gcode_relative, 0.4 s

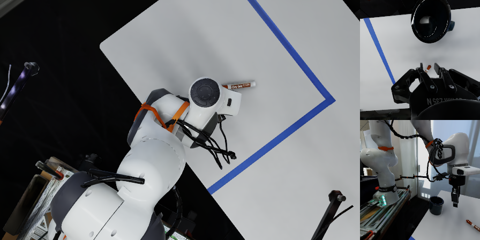R 484 -67 123, 11 -6 -99, 48 88 0, 41. Camera 264 -68 1533, 9 4 -100, 49 -87 1

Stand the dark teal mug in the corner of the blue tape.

G91 G1 X-48.1 Y6.3 Z5.3 A1.2 B2.9 C8.6 S41.5
